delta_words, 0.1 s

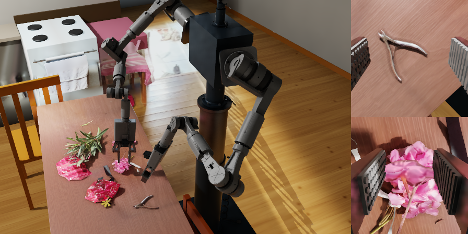R -242 1185 1378, -7 97 -24, -98 -11 -14, 39. L -114 1103 1186, -35 92 15, 40 0 92, 65. Base. Camera 1261, 0 56 83, 100 0 0

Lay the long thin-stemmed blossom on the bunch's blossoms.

R right 1 down 1 near 10 tipaway 1 ccw 4 tipright 1 open 1 L right 0 open 1 B500500500
